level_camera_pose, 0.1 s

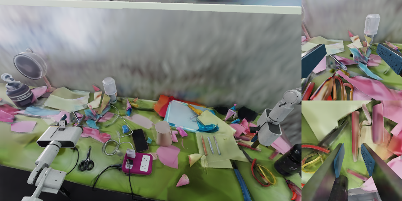R 549 671 420, 0 100 -1, 44 1 90, 29. L -413 584 523, 0 13 99, 100 1 0, 94. Base. Camera 730, 0 66 75, 100 0 0
R637668355500600499544501590029 L397646381500513599600501500094 B500500500

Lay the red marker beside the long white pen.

R639668355500600499542501591029
